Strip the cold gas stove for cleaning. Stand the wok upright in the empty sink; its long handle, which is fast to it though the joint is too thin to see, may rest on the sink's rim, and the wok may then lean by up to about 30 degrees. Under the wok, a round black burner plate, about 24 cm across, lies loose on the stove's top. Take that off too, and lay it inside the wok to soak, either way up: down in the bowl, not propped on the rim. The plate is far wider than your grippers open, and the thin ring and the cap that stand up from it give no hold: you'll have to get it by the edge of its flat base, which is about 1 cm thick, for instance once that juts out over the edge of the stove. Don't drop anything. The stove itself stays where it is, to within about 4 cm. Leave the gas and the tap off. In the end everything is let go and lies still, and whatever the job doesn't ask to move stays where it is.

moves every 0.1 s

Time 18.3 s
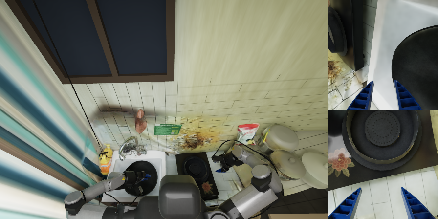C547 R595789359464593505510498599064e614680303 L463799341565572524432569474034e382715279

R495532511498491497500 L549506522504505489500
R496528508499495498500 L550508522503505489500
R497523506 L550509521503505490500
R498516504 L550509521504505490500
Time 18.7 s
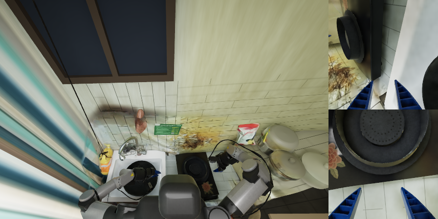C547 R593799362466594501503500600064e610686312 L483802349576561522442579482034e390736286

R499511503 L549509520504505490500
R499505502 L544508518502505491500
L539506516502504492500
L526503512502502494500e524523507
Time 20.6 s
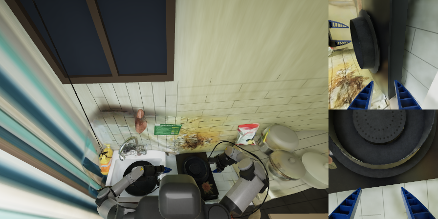C547 R593807363466594502504499600064e608692315 L503806357586548518453588490034e406753293

R497528497
R496522498
R490512499
R487506499
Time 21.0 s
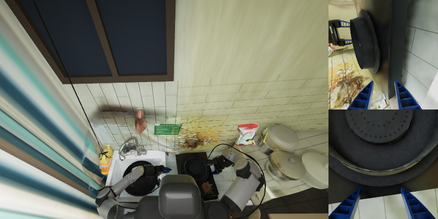C547 R590815362465594502505500600064e607697317 L503806357586548518453588490034e406753293

R482501499
R480499500
R478499500
R476499500
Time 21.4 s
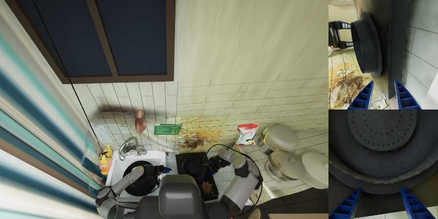C547 R582815363465594502505500600064e605696319 L503806357586548518453588490034e406753293

R476499499
R476499499
R477499499
R477499499
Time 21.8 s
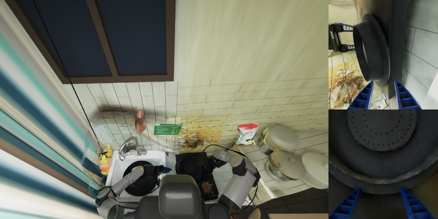C547 R573815363465594502505500600064e602695322 L503806357586548518453588490034e406753293

R483499499
R488499499
R495500500
R498499500
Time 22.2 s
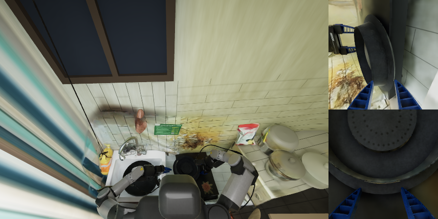C547 R569815363465594501505500600064e600694323 L503806357586548518453588490034e406753293

hold
hold
L503503501
L506506502
L512513503
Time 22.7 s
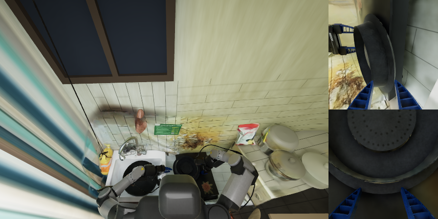C547 R568815363465594501504500600064e600694323 L505807357586548518453588490034e408754294

L517518503500499501500
L518516503
L517513503
L514510503
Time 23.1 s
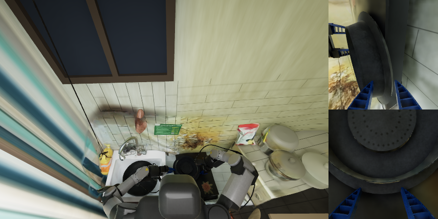C547 R568815363465594501504500600064e600694323 L512813359585548519453588489034e414758296

L513507502
L509505502
L506504501
L502503500500500500466
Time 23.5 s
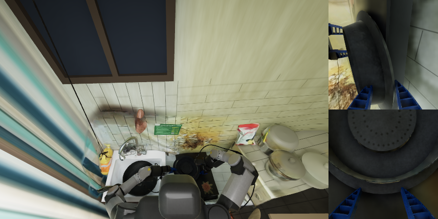C547 R569815363465594501504500600064e600694323 L515815360585548519453587489029e417759297

L501502499500500500466
L501500499500500500476
L501500499500500500476
L501500499500500500476
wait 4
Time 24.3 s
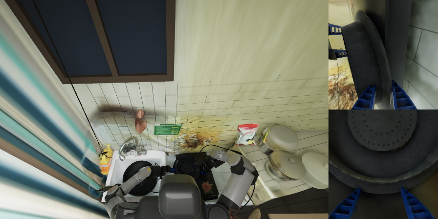C547 R569815363465594501504500600064e600693323 L515815360585549519453587489024e417759297

R503498500 L501497499
R506497500 L501494499
R514490500 L501487500501501498490
R520484501501502501500 L501482502501501497490
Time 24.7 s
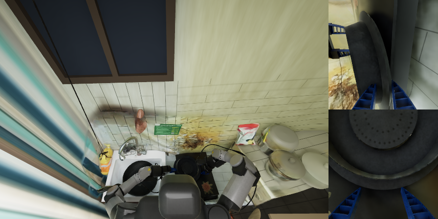C547 R571813362465594500504501600064e601693322 L516813359586547519454588490023e416758297

R528474501501505504500 L502473502501500496490
R533468499501506506500 L503467502501499495479
R535463501502509508500 L502462503502499495480
R533460501502510509500 L500461502502498495482
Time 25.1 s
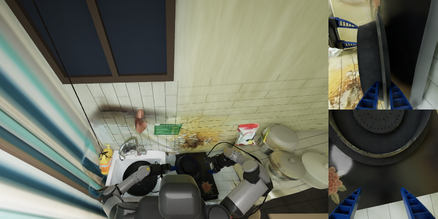C547 R582801361457590504512501599064e611688311 L518800359589541519460591490016e413756297

R529464501502510508500 L491463499502496496484
R524470502502508507500 L484467496502494497486
R516479501502505504500 L472474491502492498487
R512487501501504502500 L465477487502491499487e470485466
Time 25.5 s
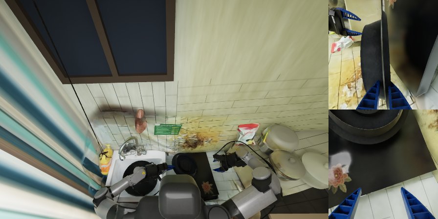C547 R592788360449585511523500597064e617686301 L510786356589537529465593488014e401749290

R505494500 L455488482500489500490e469483455
R503498502 L450492479500488499490
R502500501 L447498477500487500490
R502500501 L447500476500486501490
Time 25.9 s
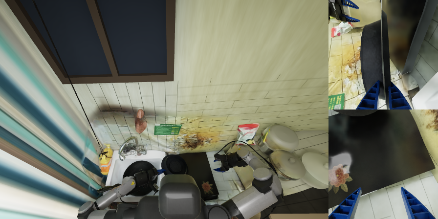C547 R593787360449585512524501597064e618686300 L490784348582536543468593483014e390741269

L447503475499485501490
L447504474498484501490
L446506473497483501490
L446507474498482501490
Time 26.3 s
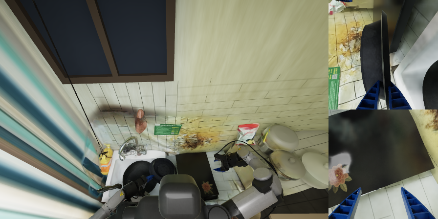C547 R593787361449585512524500597064e618686300 L468786338570539560471592475014e391733242

L446508474498481501490
L446507473498481501490
L450509476497483501490
L453512479497484501490
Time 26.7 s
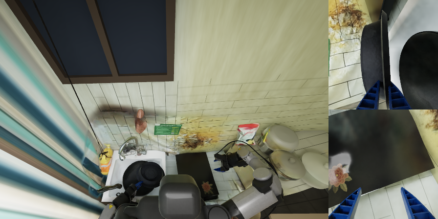C547 R593787360449585512524500597064e618686300 L447790328553542574476591466014e405731218

L460516485497486502490e530500476
L466518489496488502490
L477517495497492502490
L484517500497494502490
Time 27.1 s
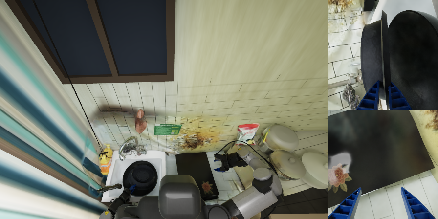C547 R593787360449585512524500597064e618686300 L435797325539547579479588458014e412731212

L492512502498497501490
L497507502499499500490
L499503502
hold
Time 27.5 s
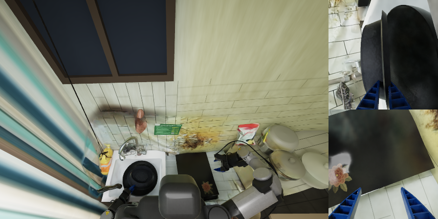C547 R593787360449585512524500597064e618686300 L433800325537549579480587456014e412732213

hold
hold
L498504504
L497509506
L496516508
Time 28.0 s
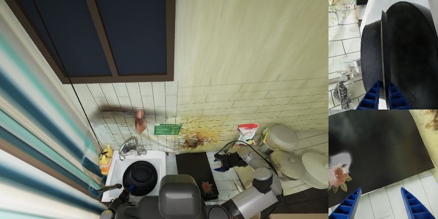C547 R593787360449585512524500597064e618686300 L432803327537549579480587456014e411734215

L496521510
L497516507
L500509504
L501504501500500500514
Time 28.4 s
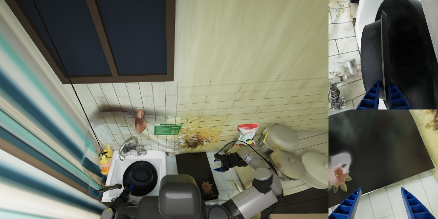C547 R593787360449585512524500597064e618686300 L431809329537549579480587456014e412740218

L501501501500500500511
L500500500500500500508
hold
hold
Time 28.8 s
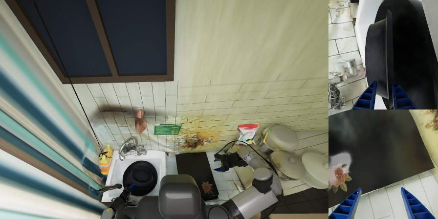C547 R593787360449585512524500597064e618686300 L431809329537549579480587456024e411739218

hold
L501501501497500502530
L501501501494500503530
L503502501490501505517
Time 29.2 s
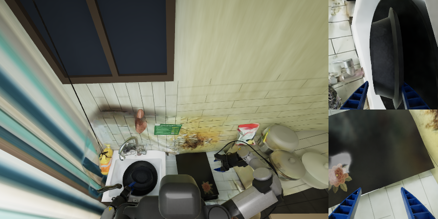C547 R593787360449585512524500597064e618686300 L430809330534555576478584450052e403733225

L504505501486501506500
L507505500484503507500
L503508498482503508500e459447595
L499511497483503509500
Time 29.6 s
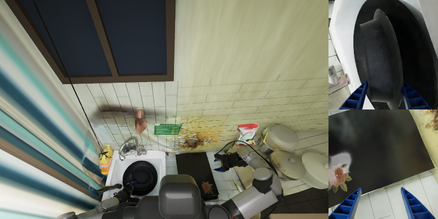C547 R593787360449585512524500597064e618686300 L432812330529574561470568433054e381711258

L500512500485501507500
L501512501485500506500
L502511503486501506500
L502510505486501506500
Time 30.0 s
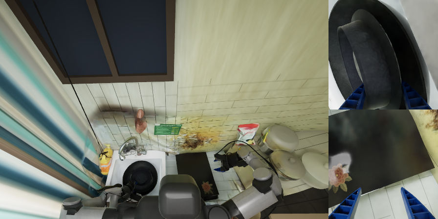C547 R593787360449585512524500597064e618686300 L431819328520589542463547420054e380709272

L502511506486500506500
L503508507490500505500
L503505506493500503500
L503502504
